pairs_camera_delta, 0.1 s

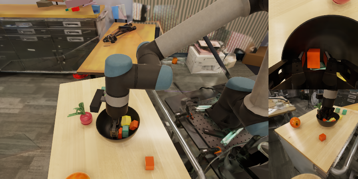R -70 157 595, -9 80 59, 7 -59 80, 43. Camera 547, 0 -76 -65

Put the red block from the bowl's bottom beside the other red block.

position x=+1 y=+1 z=+0 rotation rx=+0.1 ry=+0.1 rz=-0.1 grip=-4
